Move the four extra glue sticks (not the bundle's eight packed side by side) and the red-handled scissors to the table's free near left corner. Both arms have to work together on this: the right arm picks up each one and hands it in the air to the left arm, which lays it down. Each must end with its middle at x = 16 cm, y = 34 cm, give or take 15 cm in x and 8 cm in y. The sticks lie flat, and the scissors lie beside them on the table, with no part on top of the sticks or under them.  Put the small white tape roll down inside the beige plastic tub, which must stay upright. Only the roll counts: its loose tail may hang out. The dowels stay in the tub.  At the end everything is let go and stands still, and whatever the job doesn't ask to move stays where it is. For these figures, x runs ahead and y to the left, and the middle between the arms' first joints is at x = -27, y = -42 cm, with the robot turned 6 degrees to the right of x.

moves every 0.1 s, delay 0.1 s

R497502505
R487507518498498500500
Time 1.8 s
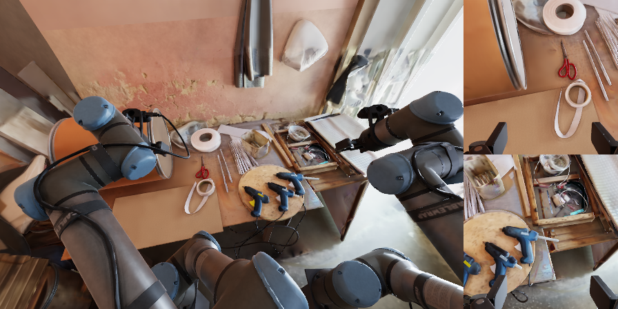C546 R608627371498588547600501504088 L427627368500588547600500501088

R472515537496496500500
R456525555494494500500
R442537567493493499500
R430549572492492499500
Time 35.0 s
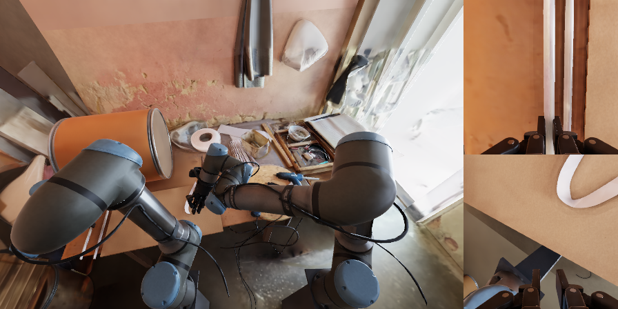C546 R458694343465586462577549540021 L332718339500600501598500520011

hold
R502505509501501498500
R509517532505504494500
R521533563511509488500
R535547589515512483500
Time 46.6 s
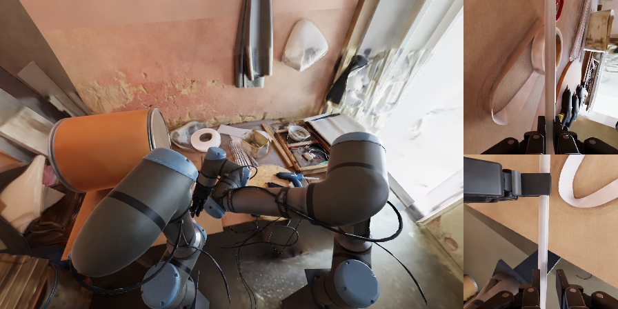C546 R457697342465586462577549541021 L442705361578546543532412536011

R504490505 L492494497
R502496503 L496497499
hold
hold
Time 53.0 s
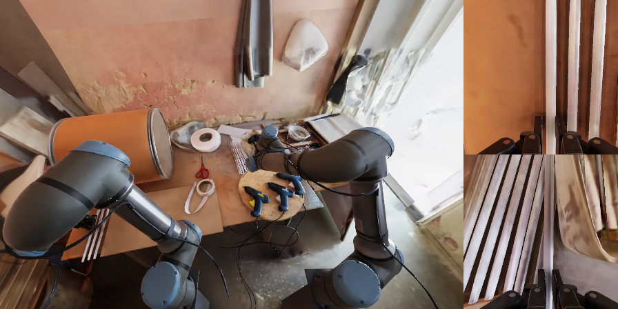C546 R536725445487596524587500549011 L325727340499600501598501520017

R498496499 L500495499
R496492498 L500490500
R493488496 L500485500
R490486496 L500483500
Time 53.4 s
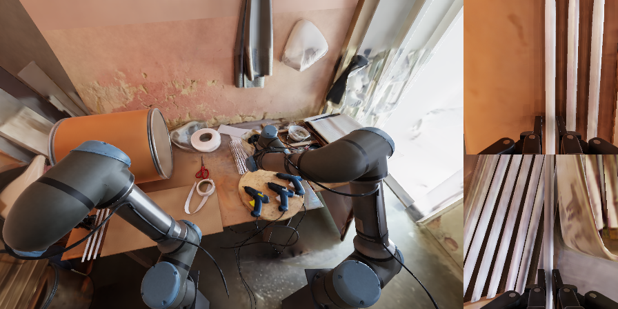C546 R536724444487596523587500549011 L325725340500600501598500520017

R491484497 L500484499501500500511
R493484498 L499485499501500500511
R495482499 L499487499500500500510
R495482498 L500487499
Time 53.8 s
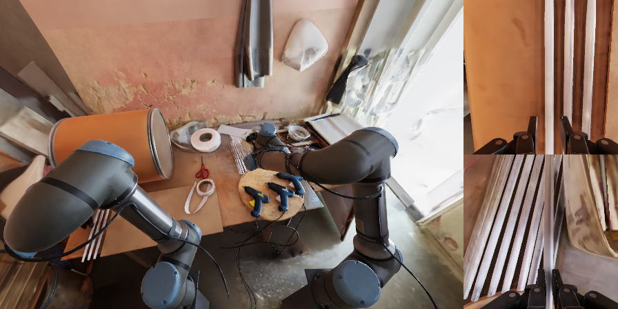C546 R533720443487596523587500549011 L325720340500600501598499520028

R495482499 L500487498
R495482499 L500486498
R495482499 L499486498
R496482498 L500487498
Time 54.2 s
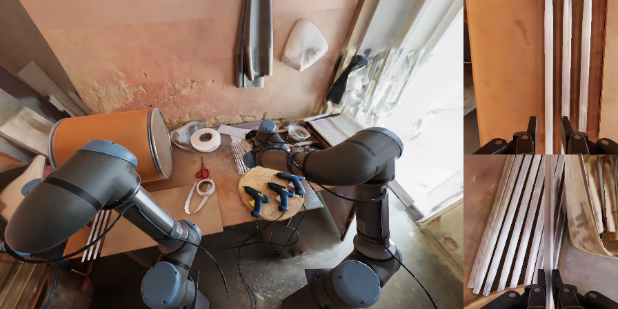C546 R531714442487596523587500549011 L326716339500600501598500520028

R497487499 L500491499
R498493500 L500495499
R499497501 L499498500
R499497501 L499498500
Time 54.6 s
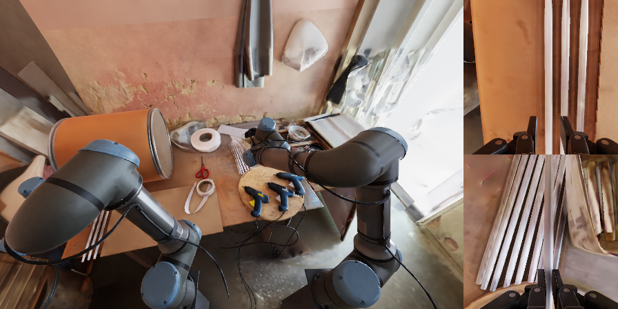C546 R531711441487596523587500549011 L326714338500600501598500520028

R499497501 L500498500
R499498500
hold
hold
hold
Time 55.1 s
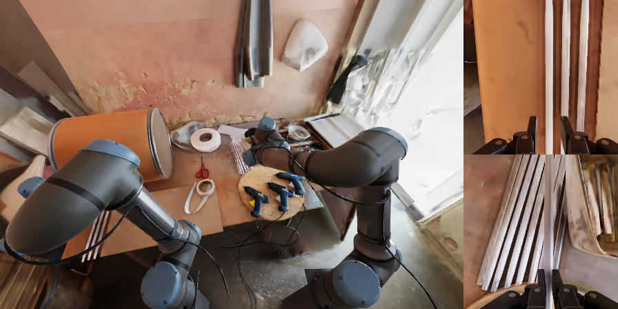C546 R530710441487596524587500549011 L326713338500600501598500520028

hold
R491500495500500501490
R466498479499500505490
R431496454497500509490
R401493426494500513490
R385492401492500516490
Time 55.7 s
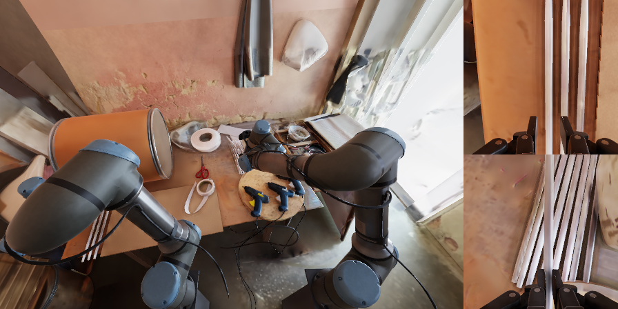C546 R515709431480596522587507549011 L326713338500600501598500520028

R424494430494500511490
R426493416492499511490
R423491397488499511490
R433493407490498510490
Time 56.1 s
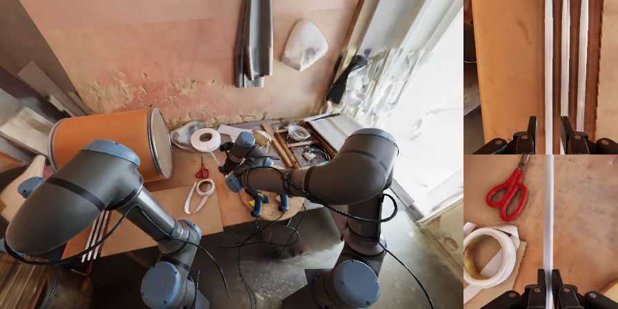C546 R484707400466593512585525547011 L326713338500600501598500520028

R446492407489498508490
R453491400488498508490
R447489370483498509490
R467491399486498506490
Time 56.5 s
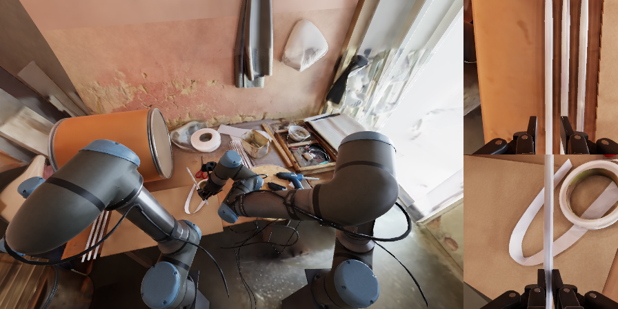C546 R462703361455589497580542544011 L326713338500600501598500520028

R482495435491498503490
R493497471496499501490
R499500493
hold
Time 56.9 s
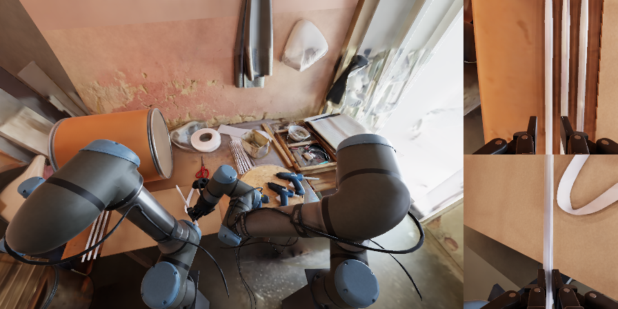C546 R456701339452587487577549541011 L326713338500600501598500520028

hold
hold
L509502503501500498500
L536506509504499491500
L576511516508498481500
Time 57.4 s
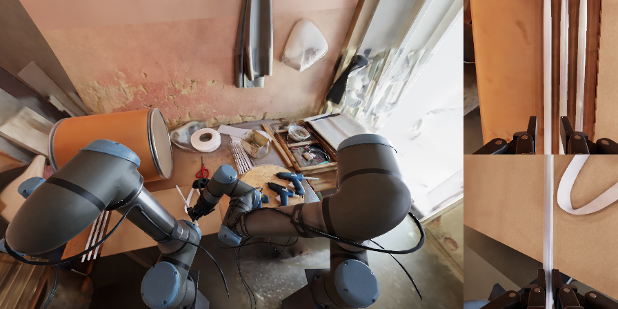C546 R456701339452587487577549540011 L328714339502600502598498520028

L614511523511495472500
L640506526512492465500
L656496527511489460500
L603494517507492473500
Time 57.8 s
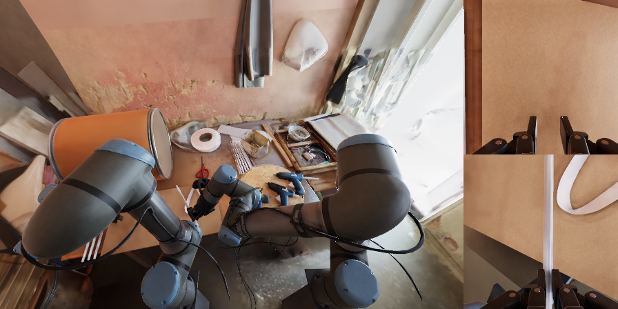C546 R456701339452587487577549540011 L369717347536592517589461524028

L601487516505491473500
L607480516505488470500
L635470519505484460500
L610469516503484466500
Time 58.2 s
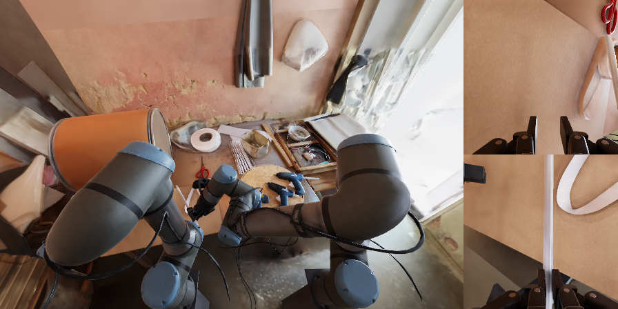C546 R456701339452587487577549540011 L411711354565569531563428530028

L580474511500487473500
L549483507499491483500
L521493503499496492500
L506499501
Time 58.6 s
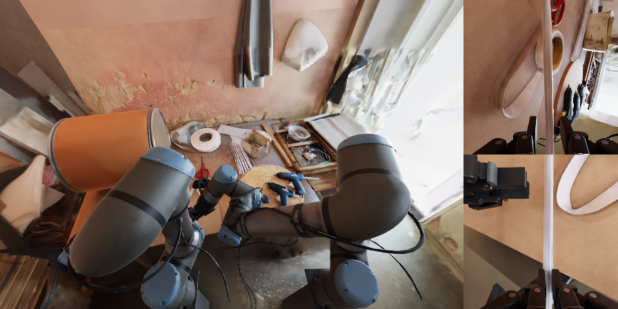C546 R456702339452587487577549540011 L438703359577546543532413536028

L501500500
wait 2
L504503502
L508506504
L512508506
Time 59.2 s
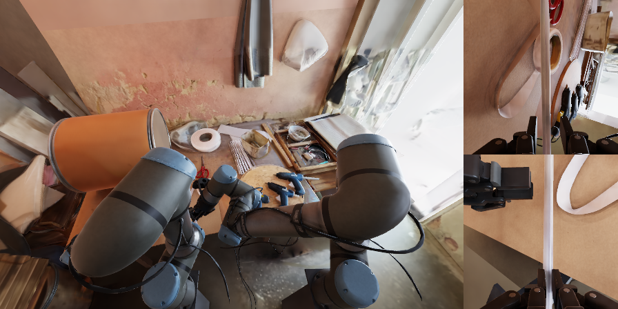C546 R456702339452587487577549540011 L439703359578546543532412536028

L511508506499499499500
L508506504
L505504502
L505502502
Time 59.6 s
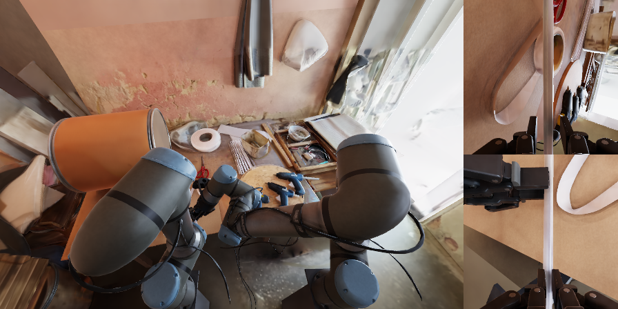C546 R456702339452587487577549540011 L443706361578546543531413537028

L503502502
L502501501
L500501500500500500472
L499500501500500500472
